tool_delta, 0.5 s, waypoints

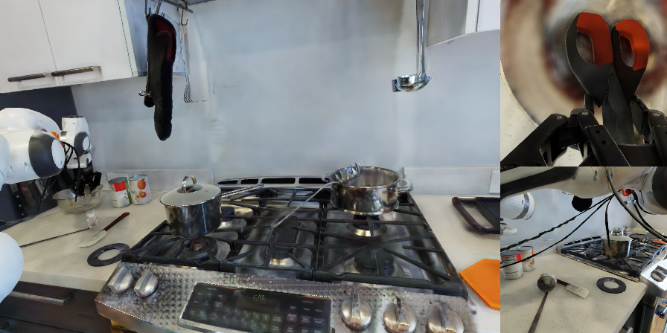R -718 379 1155, -18 97 17, 48 -7 87, 40. Camera 438, -3 26 96, 100 10 0

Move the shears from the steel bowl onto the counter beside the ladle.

R514504442495521490460
